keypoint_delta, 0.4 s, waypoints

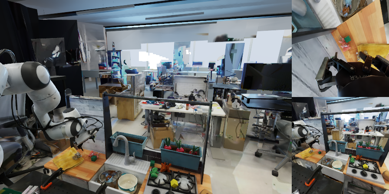R -423 615 901, 13 94 32, -69 31 -65, 89. Camera 840, 0 26 97, 100 0 0

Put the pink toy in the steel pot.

R500499503503498504499502497
